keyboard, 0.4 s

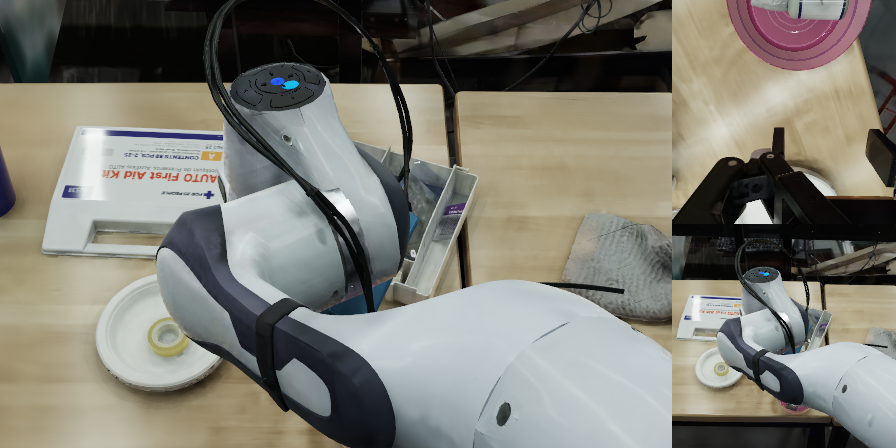R -62 783 490, -4 100 -2, -38 -3 -92, 62. Camera 900, -1 77 64, 100 1 0

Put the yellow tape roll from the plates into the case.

> a85 f16 w42 i2 l1 x1
